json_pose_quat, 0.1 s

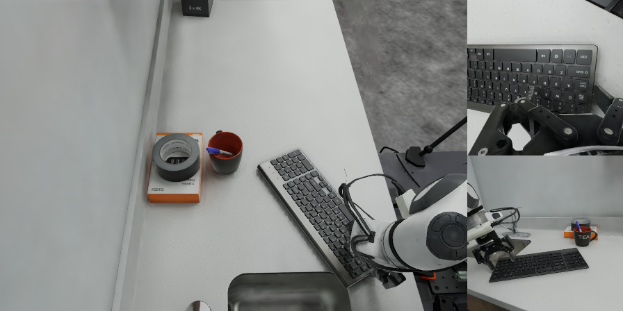R 366 86 26, 6 -30 -95, -46 84 -29, 83. Camera 665 405 865, -3 -59 -81, -100 5 0
{"arm": {"position": [0.366, 0.086, 0.026], "rotation": [0.007, 0.239, -0.959, 0.154], "gripper": 0.083}}

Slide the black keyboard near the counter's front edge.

{"arm": {"position": [0.365, 0.065, 0.020], "rotation": [0.082, 0.249, -0.953, 0.152]}}
